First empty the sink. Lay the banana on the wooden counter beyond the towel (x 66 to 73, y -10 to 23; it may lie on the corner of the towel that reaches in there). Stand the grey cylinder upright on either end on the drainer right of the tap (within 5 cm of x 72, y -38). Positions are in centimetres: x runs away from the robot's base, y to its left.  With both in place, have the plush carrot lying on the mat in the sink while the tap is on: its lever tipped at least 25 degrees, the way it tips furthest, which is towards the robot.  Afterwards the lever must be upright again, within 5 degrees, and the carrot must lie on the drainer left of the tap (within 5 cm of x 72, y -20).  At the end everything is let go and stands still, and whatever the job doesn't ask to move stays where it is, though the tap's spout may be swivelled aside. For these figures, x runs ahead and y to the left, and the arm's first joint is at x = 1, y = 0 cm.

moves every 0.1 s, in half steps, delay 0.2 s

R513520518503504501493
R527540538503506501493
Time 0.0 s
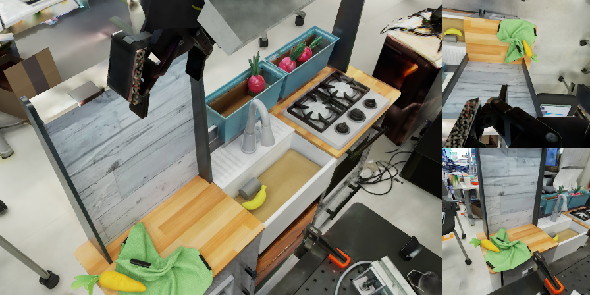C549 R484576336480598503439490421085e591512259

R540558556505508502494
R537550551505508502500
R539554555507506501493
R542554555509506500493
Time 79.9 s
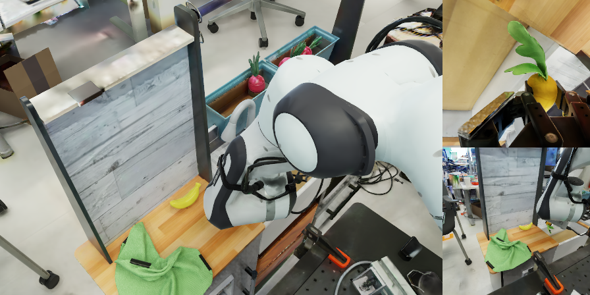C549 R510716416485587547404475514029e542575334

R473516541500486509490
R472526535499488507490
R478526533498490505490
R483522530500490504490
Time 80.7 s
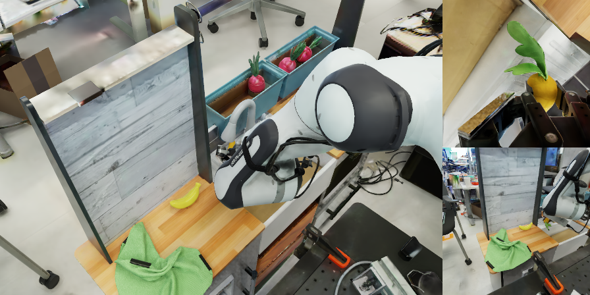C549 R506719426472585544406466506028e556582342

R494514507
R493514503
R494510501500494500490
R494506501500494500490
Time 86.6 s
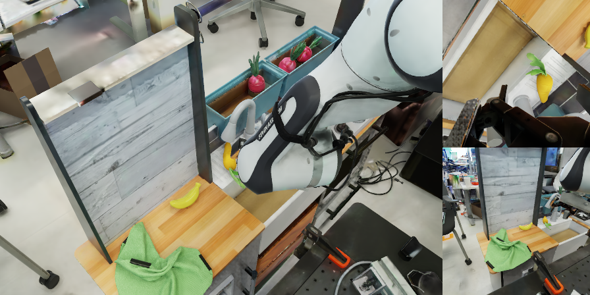C549 R520694405478593530403476505085e564547331

hold
hold
hold
hold
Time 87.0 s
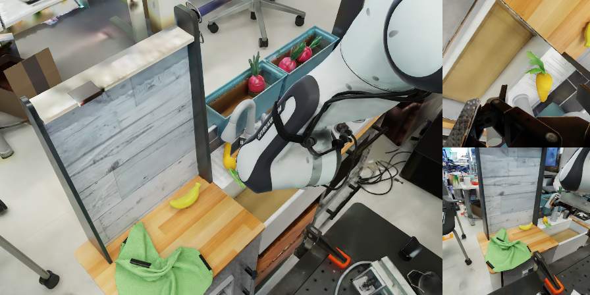C549 R520694405478593531403475505085e563548331

hold
hold
hold
hold
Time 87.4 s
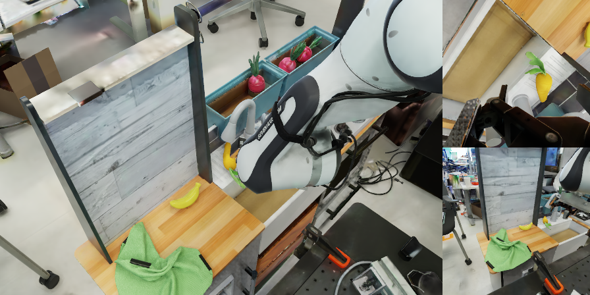C549 R520694405478593531403476505085e563548331

hold
hold
hold
hold
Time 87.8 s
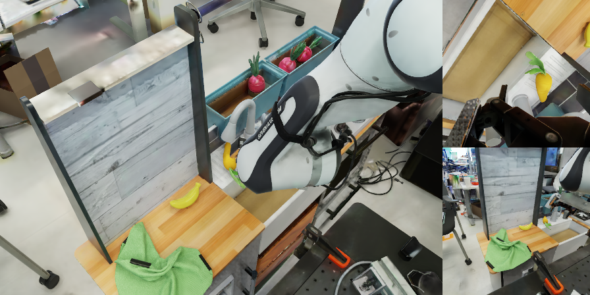C549 R520694405478593531403476505085e563548331

hold
hold
hold
hold
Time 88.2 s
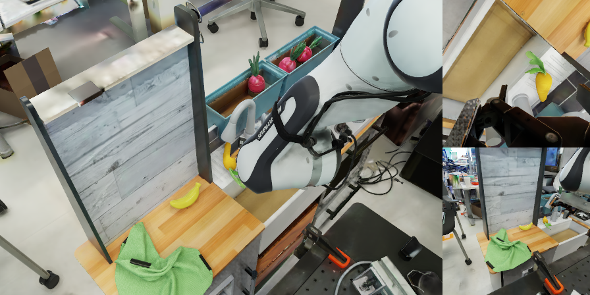C549 R520694405478593531403475505085e563548331

done
